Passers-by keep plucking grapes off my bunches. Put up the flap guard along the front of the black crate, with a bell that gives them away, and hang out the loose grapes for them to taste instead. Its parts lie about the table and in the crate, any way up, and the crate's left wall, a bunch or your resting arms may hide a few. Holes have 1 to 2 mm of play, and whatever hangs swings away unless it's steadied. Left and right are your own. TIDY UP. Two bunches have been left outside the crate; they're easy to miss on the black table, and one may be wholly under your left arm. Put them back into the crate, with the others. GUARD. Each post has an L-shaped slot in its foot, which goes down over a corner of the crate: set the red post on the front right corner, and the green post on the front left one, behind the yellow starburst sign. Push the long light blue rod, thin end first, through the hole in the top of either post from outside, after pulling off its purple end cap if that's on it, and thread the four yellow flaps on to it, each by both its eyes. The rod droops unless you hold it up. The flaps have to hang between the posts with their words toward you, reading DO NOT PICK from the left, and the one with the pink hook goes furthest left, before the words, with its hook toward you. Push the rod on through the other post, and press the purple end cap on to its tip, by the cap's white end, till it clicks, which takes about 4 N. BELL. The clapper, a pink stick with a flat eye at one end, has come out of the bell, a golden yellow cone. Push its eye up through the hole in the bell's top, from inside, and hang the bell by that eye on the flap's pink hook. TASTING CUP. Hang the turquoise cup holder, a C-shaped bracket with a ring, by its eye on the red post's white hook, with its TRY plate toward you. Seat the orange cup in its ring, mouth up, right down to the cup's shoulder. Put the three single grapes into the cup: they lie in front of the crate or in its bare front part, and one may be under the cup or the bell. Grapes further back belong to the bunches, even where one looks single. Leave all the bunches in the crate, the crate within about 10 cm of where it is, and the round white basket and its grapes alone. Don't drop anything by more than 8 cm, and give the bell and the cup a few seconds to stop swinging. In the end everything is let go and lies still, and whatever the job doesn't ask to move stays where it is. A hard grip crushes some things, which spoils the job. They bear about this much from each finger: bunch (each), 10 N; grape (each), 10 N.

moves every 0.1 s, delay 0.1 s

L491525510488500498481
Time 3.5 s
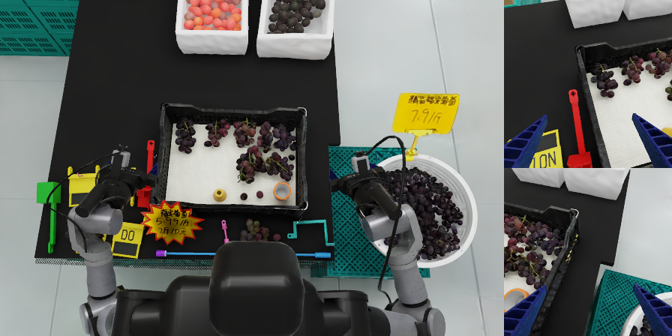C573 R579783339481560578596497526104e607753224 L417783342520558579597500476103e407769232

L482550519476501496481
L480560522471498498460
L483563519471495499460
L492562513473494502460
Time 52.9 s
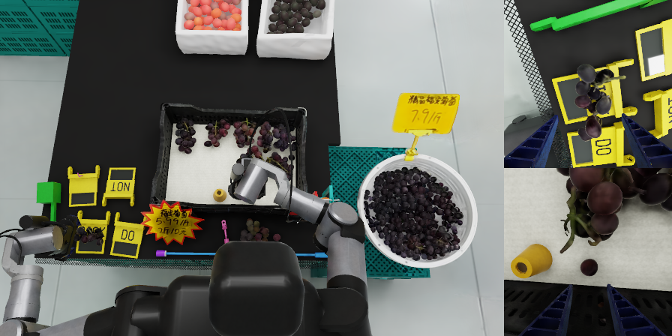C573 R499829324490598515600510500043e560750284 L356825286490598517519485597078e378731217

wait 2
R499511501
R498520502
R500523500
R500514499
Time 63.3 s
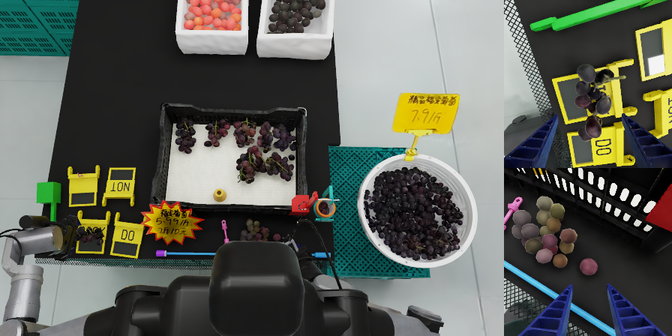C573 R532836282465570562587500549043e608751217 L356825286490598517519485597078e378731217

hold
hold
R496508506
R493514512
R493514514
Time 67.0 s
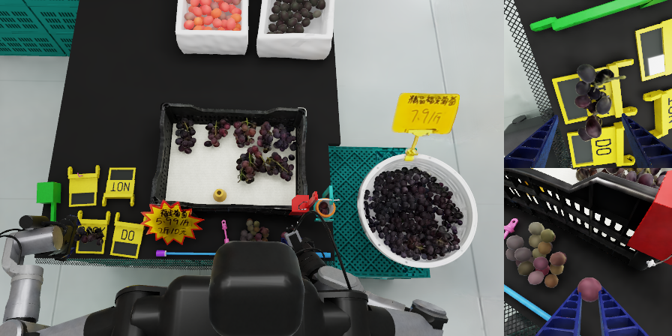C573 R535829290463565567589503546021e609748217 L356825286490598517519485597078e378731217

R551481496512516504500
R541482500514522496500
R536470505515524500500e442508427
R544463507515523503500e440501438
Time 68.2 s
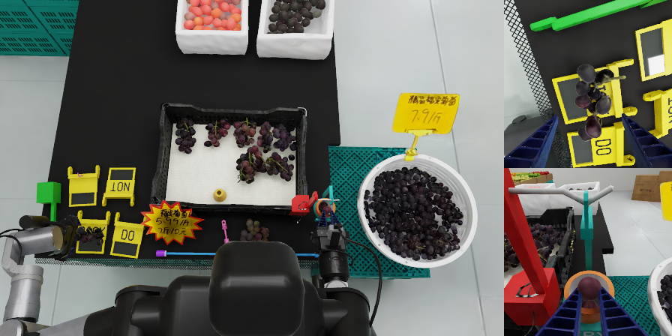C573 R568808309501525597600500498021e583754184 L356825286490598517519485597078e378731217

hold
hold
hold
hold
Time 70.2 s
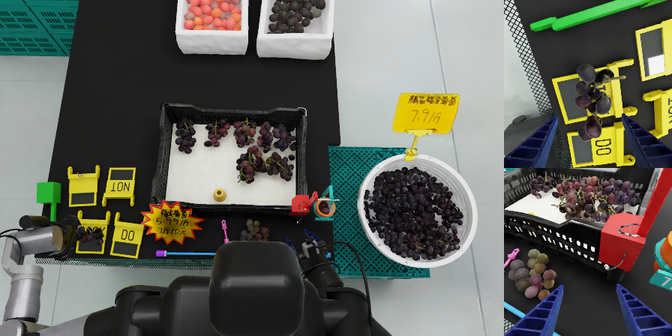C573 R540820288460548578589502545070e603743196 L356825286490598517519485597078e378731217

R458517496493472489528
R459516495494472489510
R458518497494473492500
R455518500495473496500
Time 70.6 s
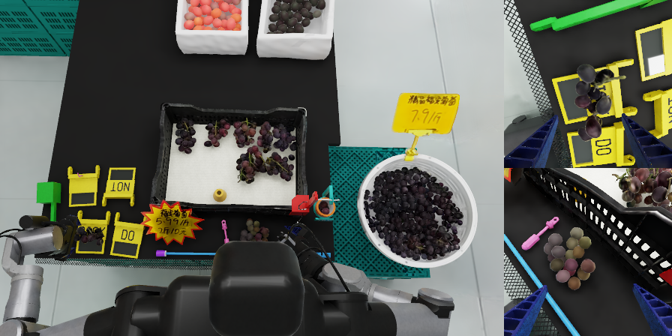C573 R523828286443563552565497576103e613743230 L356825286490598517519485597078e378731217

R473510503498484498500
R493503503500495499500
R500502499
hold
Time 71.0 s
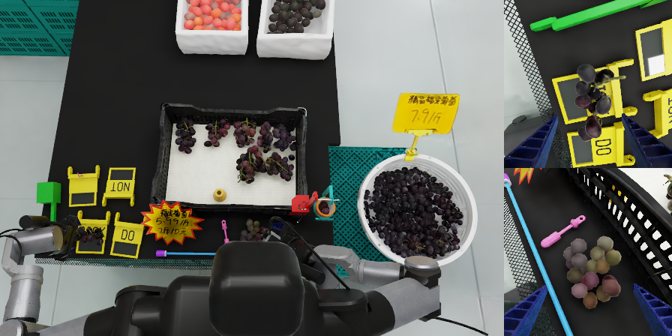C573 R514832286436566538550498587103e610744247 L356825286490598517519485597078e378732218

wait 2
L500511503498495500500
L500521507496490500500
L501524507497493499500
L500521505499497499500
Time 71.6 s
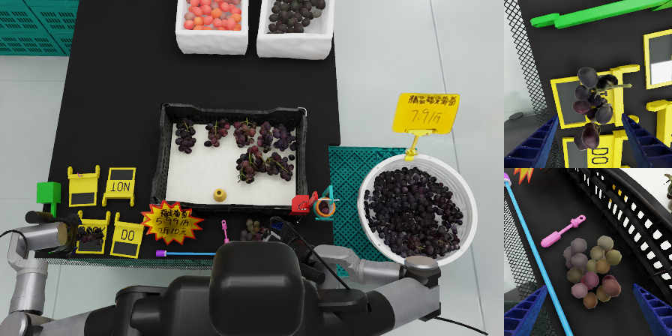C573 R514832287436566538550498587103e610744247 L356831288489599513511488599078e379735221

L499520503
L499518503
L499512502
L499509501
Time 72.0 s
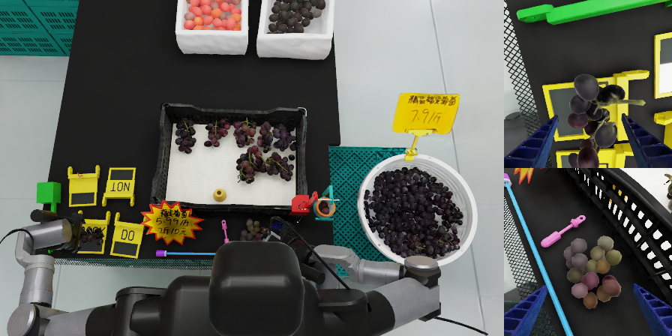C573 R514832286436566538550498587103e610744247 L355837289489599512510489599078e381740225

L499509502
L500510501
L500508501
L500506501
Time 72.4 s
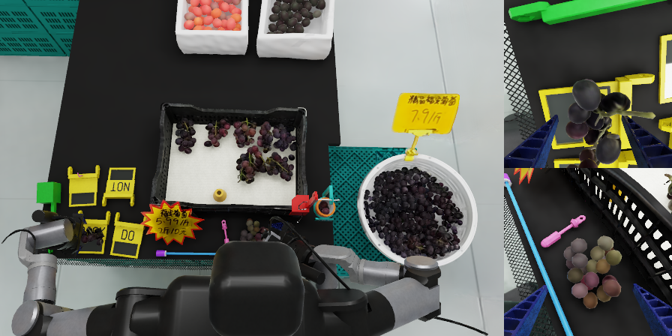C573 R514832286436566538550498587103e610744247 L354841289489599512510489599078e382742226

L500504501500500500495
L500502501500500500495
L500502501500500500494
L500502501500500500494
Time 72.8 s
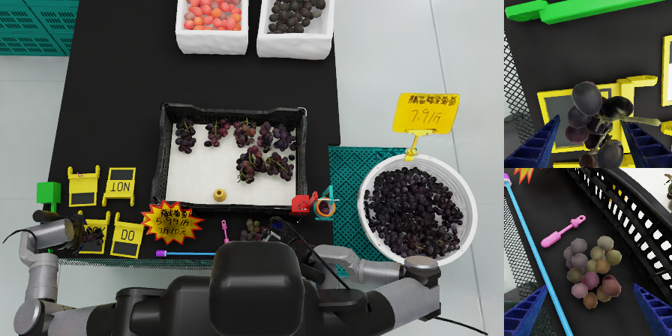C573 R514832286436566538550498587103e610744247 L354842289489599512510489599073e382743227

L501503500500500500494
L501502500500500500494
L501502501500500500494
L500502501500500500494
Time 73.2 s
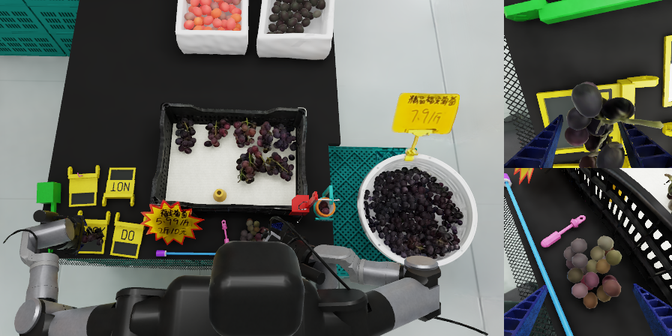C573 R514832286436566538550498587103e610744247 L354842289488599512510489599065e382743227

L501503501500499500494
L501503500500500500494
L501502501500500500494
L500502500500500500494
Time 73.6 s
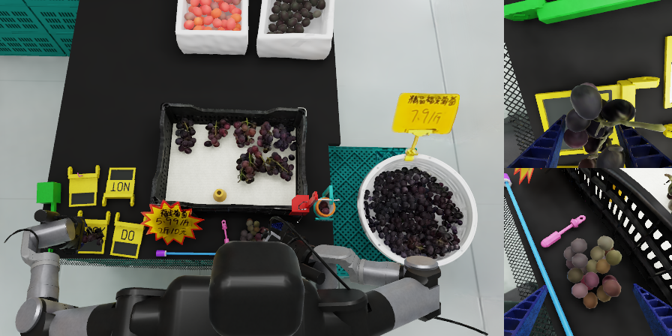C573 R514832286436566538550498587103e610744247 L354843290488599512509489599057e382744228

L500502501500500500494
L501503500500500499494
L501502501501500499494
L501501500501500500494
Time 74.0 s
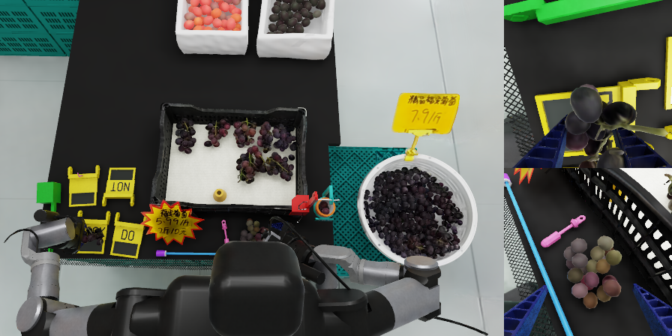C573 R514832286436566538550498587103e610744247 L354843290488599512510489599049e383744228

L501500500500500500494
L501501500500500500494
L501501500500500500494
L501501500500500500494
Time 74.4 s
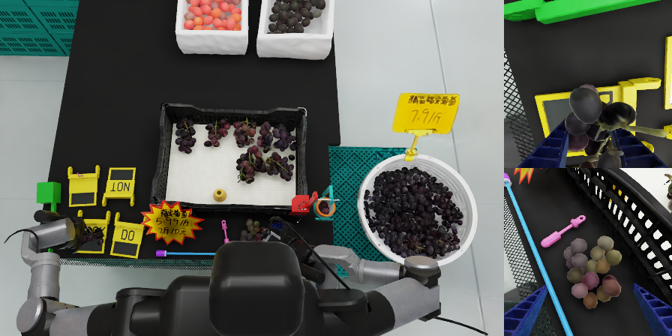C573 R514832286436566538550498587103e610744247 L354843290488599512510489599044e383744228

L501500500500500500494
L500500499500500500494
L500500499500500500495
L500500499500500500507
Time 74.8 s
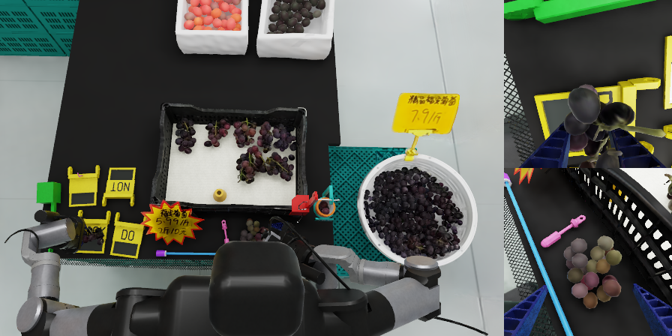C573 R514832286436566538550498587103e610744247 L354843290488599513510489599041e383744228

hold
L500492500
L500484500
L498472502
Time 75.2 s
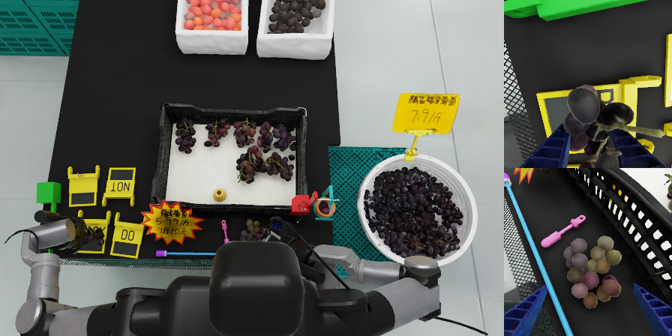C573 R514832286436566538550498587103e610744247 L355842289489599512509489599041e382743227

L498466501
L498477502
L499492501
hold
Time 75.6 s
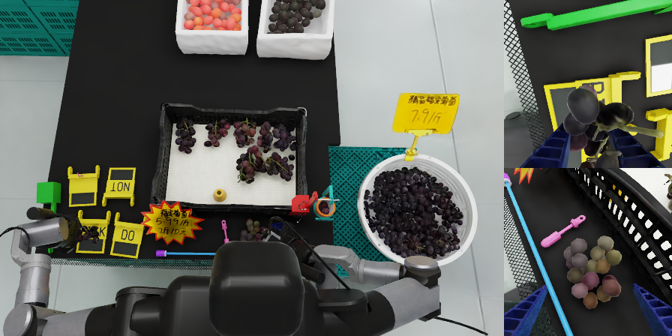C573 R514832286436566538550498587103e610744247 L354833290488599513510488599041e380737224

hold
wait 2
L499479501
L499459501
L509455508501502500500
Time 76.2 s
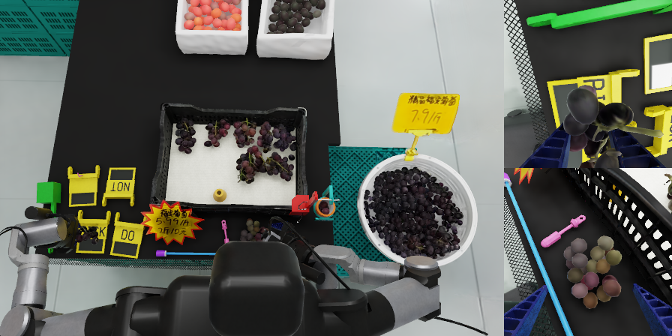C573 R514832286436566538550498587103e610744247 L354827290489599512509489599041e379735224

L522463511502503498500
L536473520504505497500
L544480526504506497500
L548484532503507496500
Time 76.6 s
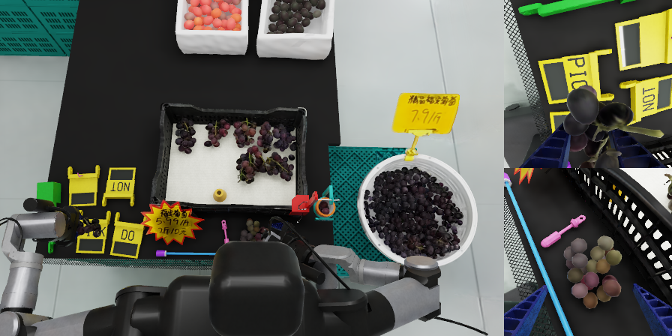C573 R514832286436566538550498587103e610744247 L365814295492598516512485598041e377728223

L546485536502507497500
L545487538501507498500
L545489539501508498500e506514537
L545489540502507498500e509516537
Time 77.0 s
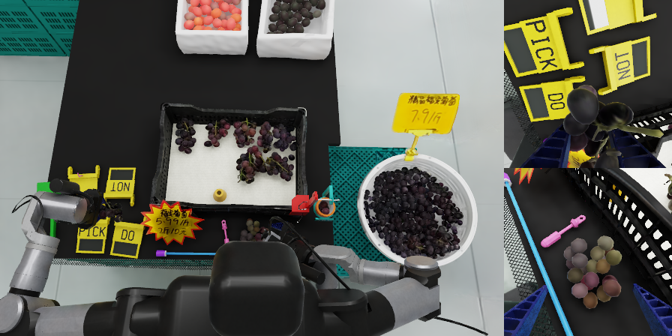C573 R514832286436566538550498587103e610744247 L384808309498598518521483596041e377730233

L547490539502506497500
L547490538503505498500
L547491538503504499500
L547493538502504500500
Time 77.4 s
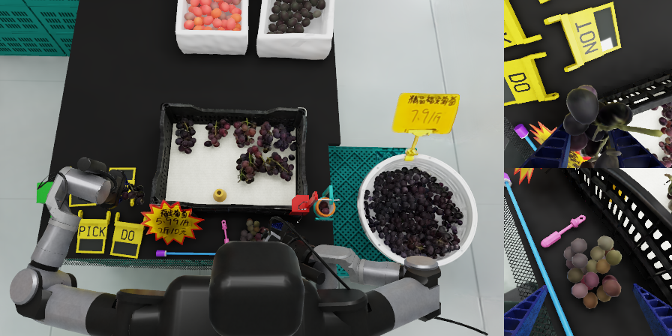C573 R514832286436566538550498587103e610744247 L402805323502598520527480594041e382736248

L547494538502504500500
L548500537501504501500
L547505536500504502500
L547514532498505504500
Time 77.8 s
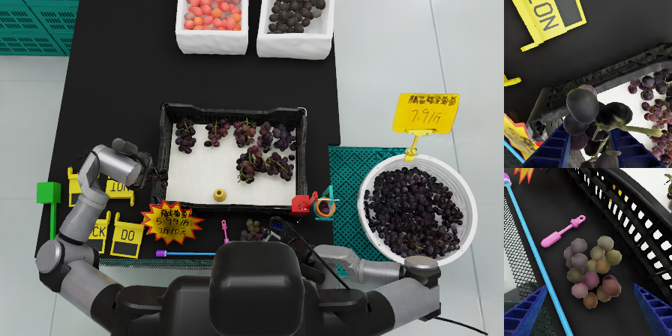C573 R514832286436566538550498587103e610744247 L421804338502598522532479592041e393741264

L545521529497506506500
L540528522496506506500
L533532518495505506500
L518537510497503504500
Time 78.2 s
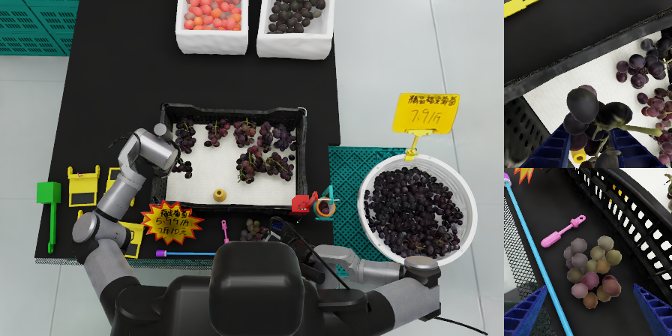C573 R514832286436566538550498587103e610744247 L438814348496598517541486590041e409744279

L507539504
L498542499
L500543498
L499534499
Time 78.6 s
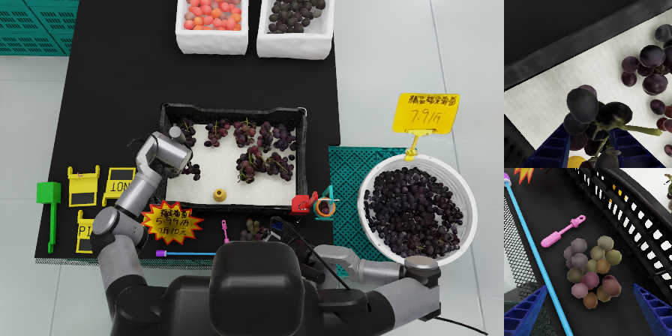C573 R514832286436566538550498587103e610744247 L442832350494599516543488589041e419749281

L499525498
L500518500
L500517499
L500509500
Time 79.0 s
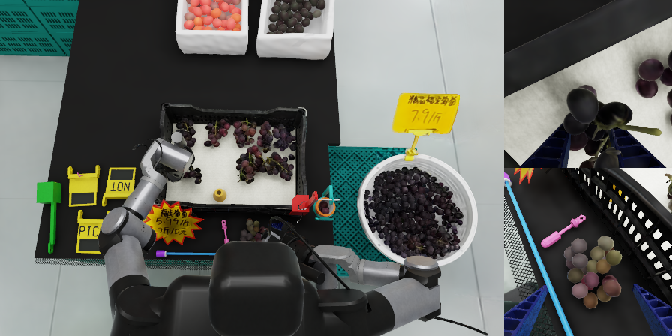C573 R514832286436566538550498587103e610744247 L442841350494599516543488590041e423751281

L500502501
hold
hold
L501500501500500500525
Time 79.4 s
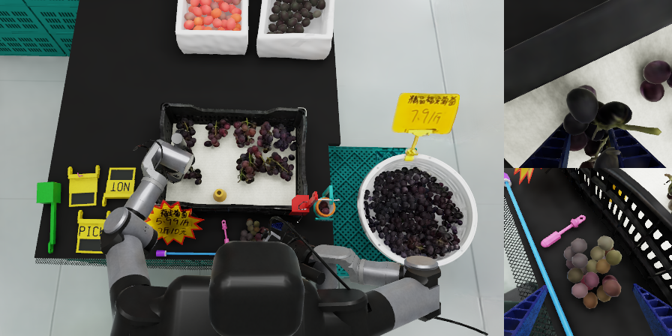C573 R514832286436566538550498587103e610744247 L442841350494599515543489590041e424751281

L501500501500500500525
L501500500500500500516
hold
hold
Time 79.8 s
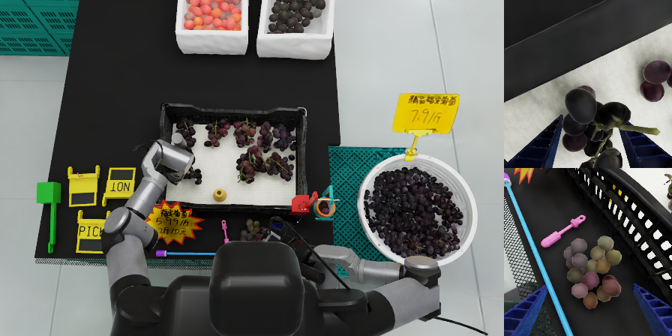C573 R514832286436566538550498587103e610744247 L442841350494599515543489590065e424751281

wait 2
L501483497
L502465495
L502456495
L503456493
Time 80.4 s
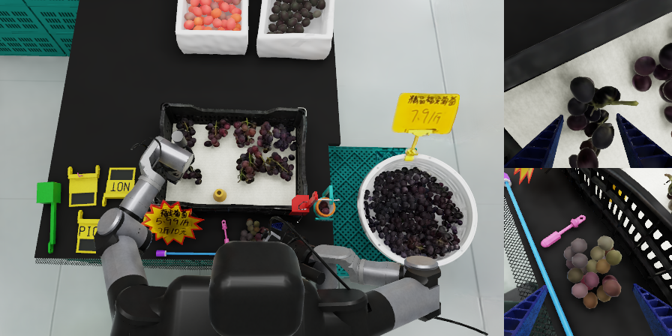C573 R514832286436566538550498587103e610744247 L442832349493599515542489590065e419750280

L487451491503492494500
L472446489506483489500
L453454484506476489500
L450464481506474488500
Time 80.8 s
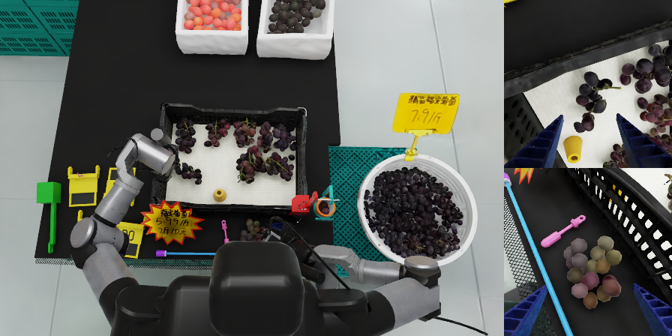C573 R514832286436566538550498587103e610744247 L435812345501598520524481595065e404746273

L440484477504472491496
L436498475503471494500
L436512471501471496494e481507453
L437517471501471497494e488509456
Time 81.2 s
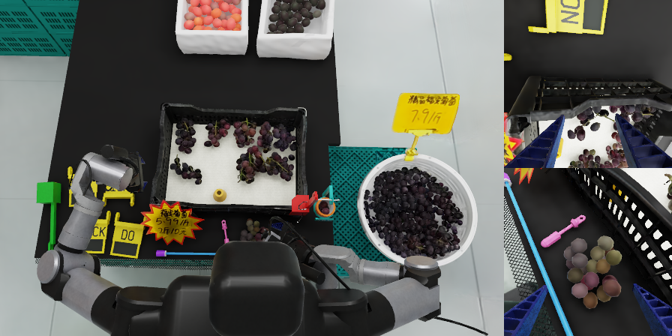C573 R514832286436566538550498587103e610744247 L411806336503596526482475595062e389745255

L441521468501470497494
L440521466501470499494
L441521464502470498494
L443521464503469497494
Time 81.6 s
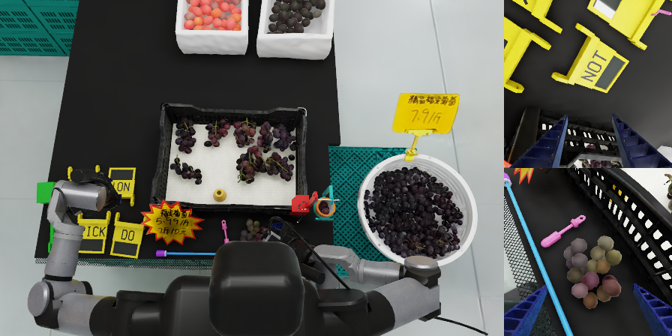C573 R514832286436566538550498587103e610744247 L386814324494596528443474578054e386748238

L441522463502470496494
L441522465502471496494e508511477
L439521465500470496494e508510487
L440520465499471496494
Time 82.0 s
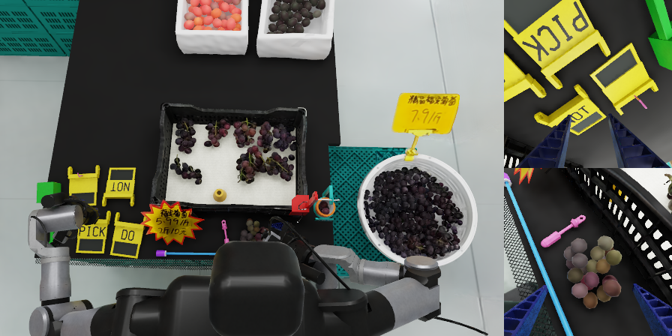C573 R514832286436566538550498587103e610744247 L362823310487595527414475546046e387751227

L439517466498471498494
L440517465498470499494
L447513471498473500494
L452510474498477500494
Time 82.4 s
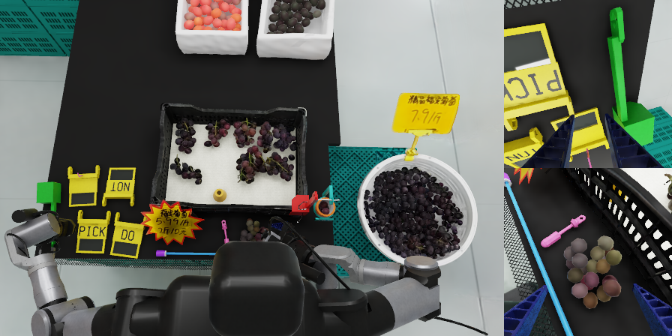C573 R514832286436566538550498587103e610744247 L338830297480596518403478507037e387751227

L474504486499487500494
L491500495500496500495
L500499501
L499499500
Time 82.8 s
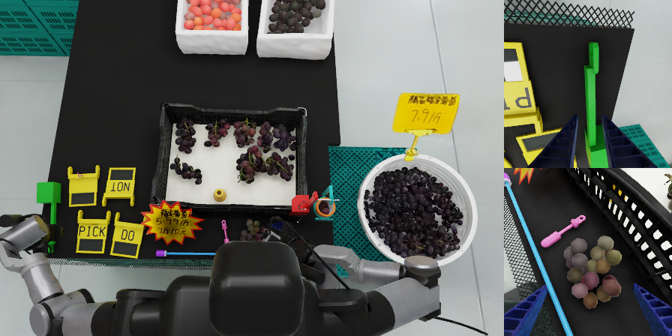C573 R514832286436566538550498587103e610744247 L329832292478597513403478492030e387750232

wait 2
L497510502499499499500
L494518504
L496517505499499498500
L497514502
